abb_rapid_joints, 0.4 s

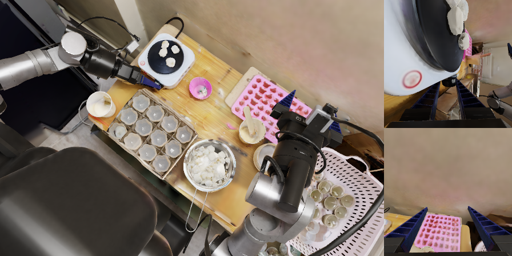R joints -24 -15 -8 -129 -18 72 -87, 532 -216 264, 94 16 -30, 17 -99 0, 103. L joints -12 61 -26 -87 127 46 104, 372 195 34, 38 -78 -50, 1 -54 84, 40. Camera 194 -99 935, 15 12 -98, 61 -79 0
T_ROB_R: MoveAbsJ [-23.6,-15.4,-7.6,-129.4,-18.0,72.1,-87.1], vmax, fine, tool0;
T_ROB_R: g_MoveTo 103.4;
T_ROB_L: MoveAbsJ [-11.8,60.7,-25.7,-87.3,126.8,46.1,104.4], vmax, fine, tool0;
T_ROB_L: g_MoveTo 40.1;

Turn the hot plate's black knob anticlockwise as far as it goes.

T_ROB_L: MoveAbsJ [-11.4,55.6,-22.4,-79.5,131.6,52.9,111.3], vmax, fine, tool0;
T_ROB_L: g_MoveTo 36.6;
